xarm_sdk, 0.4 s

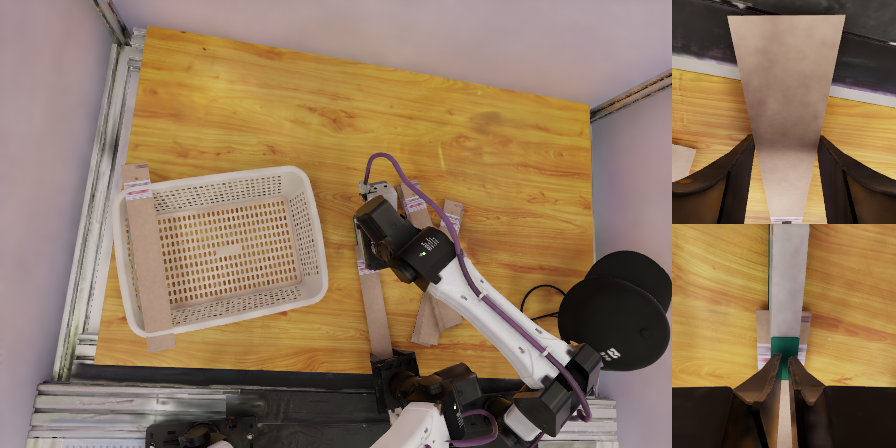R 346 -28 53, 23 4 -97, 20 -98 1, 4. L 125 -58 17, -4 1 -100, -14 99 1, 43. Camera 302 198 827, 13 -19 -97, -2 -98 19
right.set_servo_cartesian([346.0, -28.0, 52.6, 179.7, -13.7, 11.8])
right.set_gripper_position(41)
left.set_servo_cartesian([124.6, -58.1, 17.5, 179.4, -2.0, -172.0])
left.set_gripper_position(427)

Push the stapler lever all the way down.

right.set_servo_cartesian([344.4, -31.4, 20.1, 179.9, -15.0, 11.5])
right.set_gripper_position(43)
left.set_gripper_position(2)
